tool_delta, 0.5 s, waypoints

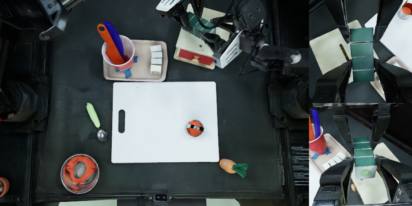R 142 506 268, -64 46 61, 69 -1 73, 37. L 109 530 297, 46 78 -43, -66 -2 -75, 36. Camera 713, 0 99 14, 100 0 0

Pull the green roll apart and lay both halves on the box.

R500499491501500499483 L508502503499501502484
